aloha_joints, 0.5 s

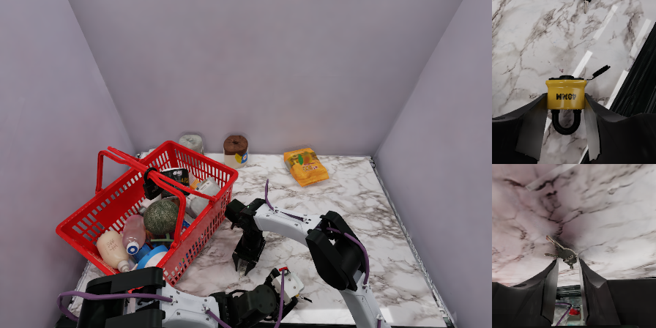R joints 47 129 98 -61 -8 71, 232 37 14, -14 8 -99, -40 -92 -1, 28. L joints -77 97 34 39 -19 -7, 145 -92 67, 50 -77 -39, -84 -54 -1, 44. Camera -79 30 826, 70 1 -72, 2 -100 1
[-1.345, 1.685, 0.593, 0.678, -0.328, -0.120, 0.42, 0.821, 2.252, 1.708, -1.058, -0.140, 1.236, 0.26]

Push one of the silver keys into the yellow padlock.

[-1.345, 1.685, 0.593, 0.678, -0.328, -0.120, 0.29, 0.825, 2.244, 1.687, -1.063, -0.126, 1.249, 0.20]
